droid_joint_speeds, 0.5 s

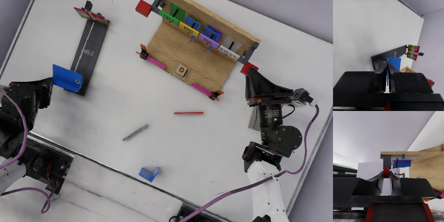R joints -2 107 51 56 -29 90, 492 -205 212, 88 47 0, 0 1 -100, 17. L joints -2 49 26 -28 -28 -94, 252 346 103, 58 45 -68, 75 3 66, 5. Camera 288 -41 865, 3 1 -100, 39 -92 0

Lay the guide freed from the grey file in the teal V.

[0.00, 0.00, 0.00, 0.00, 0.00, 0.00, 0.81, 0.00, 0.01, 0.00, 0.00, -0.01, -0.01, 1.00]
